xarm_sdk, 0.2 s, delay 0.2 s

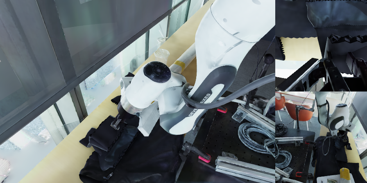R 613 221 145, 44 4 -90, -10 100 0, 30. Camera 298 551 747, 40 -60 -69, -83 -55 0
arm.set_servo_cartesian([613.3, 220.6, 144.8, -179.9, 26.1, -174.3])
arm.set_gripper_position(290)

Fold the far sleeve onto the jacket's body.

arm.set_servo_cartesian([601.7, 219.7, 130.0, -179.8, 24.7, -175.8])
arm.set_gripper_position(593)
